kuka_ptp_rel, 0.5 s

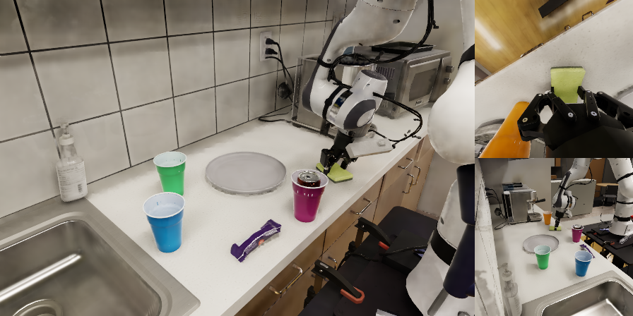R joints -36 30 4 -135 61 180 -71, 402 -336 140, 23 -11 -97, 44 90 0, 58. Camera 5 545 654, 61 -65 -46, -73 -69 0

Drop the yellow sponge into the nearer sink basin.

PTP_REL {A1 11.85, A2 -9.16, A3 -13.60, A4 -4.77, A5 -10.59, A6 -7.13, A7 11.61}
GRIP(50.3)
